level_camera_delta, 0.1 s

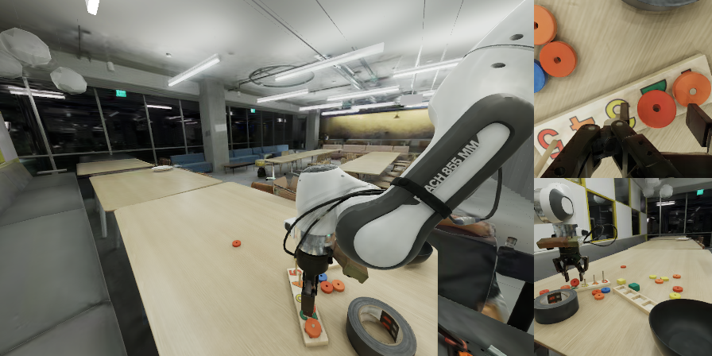R 102 410 334, 0 100 1, -35 1 -94, 54. Camera 460, 0 25 97, 100 1 0

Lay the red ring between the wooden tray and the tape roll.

R502510499499500500499
